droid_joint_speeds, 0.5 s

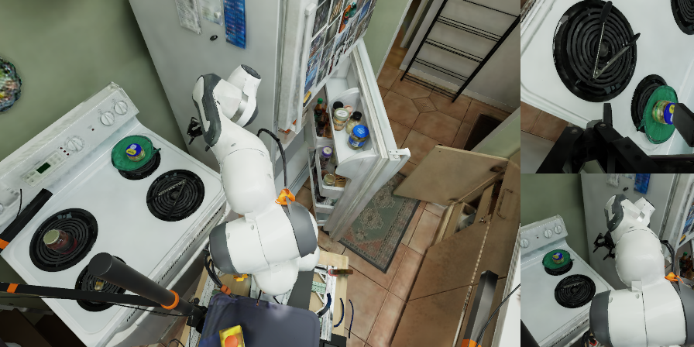R joints 4 -27 23 -131 48 98 -1, 284 354 322, -31 51 -80, -15 81 57, 62. Camera -249 -5 1138, 50 12 -86, 24 -97 0

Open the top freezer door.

[-0.58, -0.45, -0.43, -0.01, -0.11, -0.53, -0.60, 0.30]
